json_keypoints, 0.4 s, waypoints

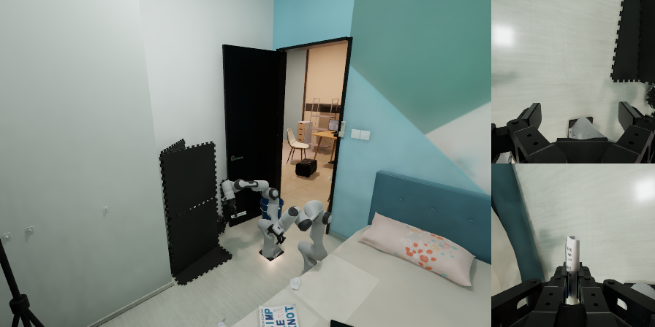R 372 -326 572, 7 55 -83, -25 -80 -55, 7. L 411 164 612, 3 -49 -87, 11 -87 49, 80. Camera 1517 1146 1653, -62 -72 -30, -76 65 0
{"right": {"points": [363.9, -391.5, 671.7, 375.7, -314.9, 579.2, 369.0, -336.3, 564.4]}, "left": {"points": [407.4, 222.4, 716.8, 417.1, 120.8, 636.3, 405.7, 207.3, 587.7]}}

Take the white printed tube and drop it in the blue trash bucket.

{"right": {"points": [256.1, -496.1, 669.1, 273.5, -436.3, 566.0, 263.9, -452.1, 557.2]}, "left": {"points": [441.0, 334.1, 708.6, 453.8, 257.8, 602.9, 433.2, 358.2, 580.1]}}
